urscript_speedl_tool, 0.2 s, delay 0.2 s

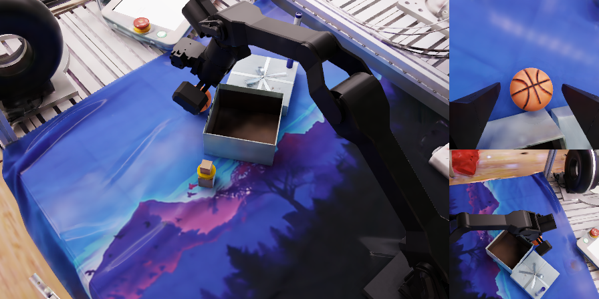R -50 664 652, -34 92 18, 46 0 89, 86. Camera 711, 1 80 60, 100 -1 0

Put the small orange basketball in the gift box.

speedl(in_tool([-0.009, -0.003, 0.016, 0.00, 0.00, 0.00]), a=5)
rq_move(3)
